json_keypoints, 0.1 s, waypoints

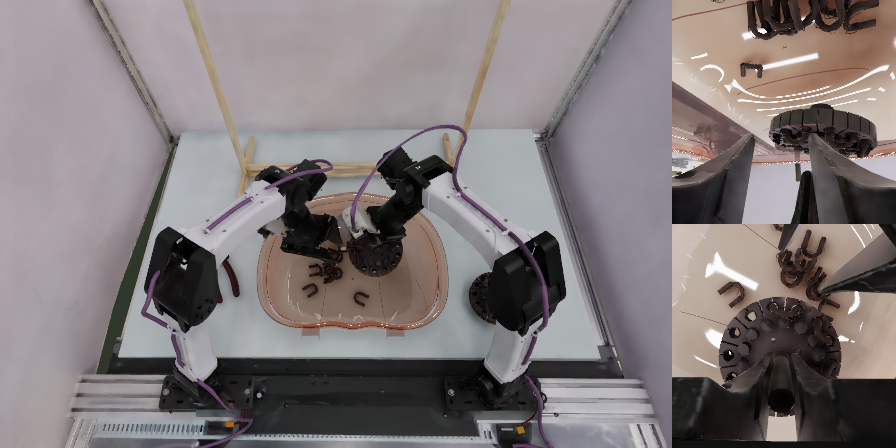R 288 -54 165, -17 58 -80, 89 45 14, 15. L 281 35 139, -6 -27 -96, 96 -29 2, 43. Camera -160 -7 976, 52 3 -85, 1 -100 -4
{"right": {"points": [308.0, -123.5, 260.2, 272.0, -61.5, 162.3, 303.1, -45.9, 167.1]}, "left": {"points": [288.5, 67.2, 254.6, 311.5, 25.6, 140.0, 251.0, 43.9, 138.6]}}

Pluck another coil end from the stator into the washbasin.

{"right": {"points": [298.9, -118.9, 248.7, 248.7, -59.0, 157.1, 265.0, -47.4, 157.9]}, "left": {"points": [287.6, 54.7, 256.2, 307.0, 11.6, 141.5, 246.1, 29.6, 142.0]}}
